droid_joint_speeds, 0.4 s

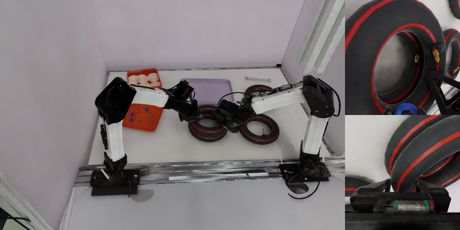R joints 65 100 62 -31 31 92, 234 -97 71, 58 5 -81, 41 85 35, 43. L joints -52 96 60 -12 13 -60, 245 27 115, 23 -65 -72, -5 -75 66, 19. Camera -560 187 939, 71 -3 -71, -4 -100 0

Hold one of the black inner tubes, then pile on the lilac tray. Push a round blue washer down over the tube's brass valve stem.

[0.00, 0.00, 0.00, 0.00, 0.00, 0.00, 0.63, -0.07, 0.28, 0.13, 0.19, -0.05, -0.04, 0.83]
